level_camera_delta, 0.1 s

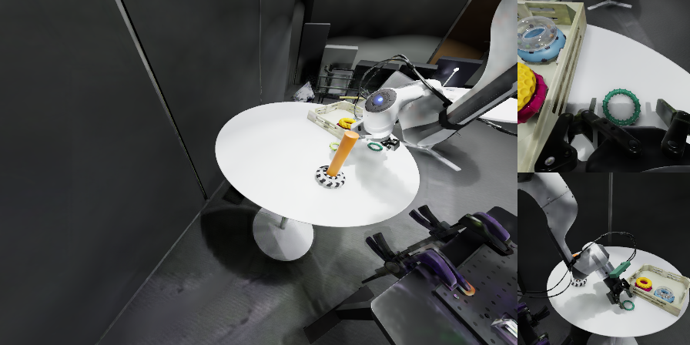R 546 410 575, 60 70 39, 55 0 -84, 87. Camera 437, 1 72 69, 100 -1 0

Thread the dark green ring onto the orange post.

R501511504500499501501
